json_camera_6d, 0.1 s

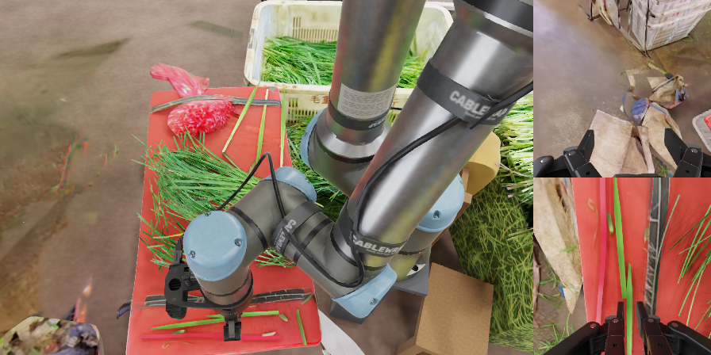R -60 251 707, -1 56 83, -6 -83 56, 18. L -324 427 31, -47 37 80, 29 -79 54, 87. Camera 1120, 1 -56 -83
{"right": {"position": [-0.060, 0.251, 0.707], "rotation": [-0.998, 0.048, -0.039, -0.062, -0.828, 0.557], "gripper": 0.018}, "left": {"position": [-0.324, 0.427, 0.031], "rotation": [-0.832, -0.487, -0.266, 0.290, -0.790, 0.540], "gripper": 0.087}}

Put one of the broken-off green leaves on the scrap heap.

{"right": {"position": [-0.060, 0.252, 0.709], "rotation": [-0.998, 0.049, -0.038, -0.062, -0.829, 0.556], "gripper": 0.018}, "left": {"position": [-0.324, 0.427, 0.031], "rotation": [-0.832, -0.487, -0.266, 0.290, -0.790, 0.540], "gripper": 0.087}}
